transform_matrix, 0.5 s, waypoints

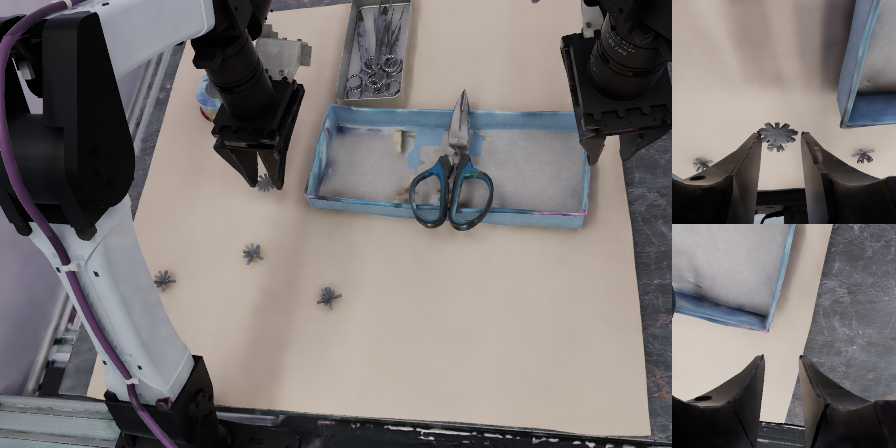R 345 -55 118, 25 13 -96, 26 -96 -6, 28. L 321 323 55, -3 0 -100, -6 -100 1, 28. Camera -82 -29 703, 45 32 -84, 24 -94 -23
right matrix: 0.932 0.261 0.252 0.345 0.236 -0.963 0.128 -0.055 0.276 -0.059 -0.959 0.118; gripper: 0.028
left matrix: 0.998 -0.059 -0.032 0.321 -0.060 -0.998 -0.005 0.323 -0.032 0.007 -0.999 0.055; gripper: 0.028

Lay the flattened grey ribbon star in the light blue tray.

right matrix: 0.929 0.264 0.261 0.345 0.237 -0.963 0.129 -0.056 0.285 -0.057 -0.957 0.118
left matrix: 1.000 0.006 -0.016 0.350 0.006 -1.000 0.003 0.216 -0.016 -0.003 -1.000 0.077; gripper: 0.026
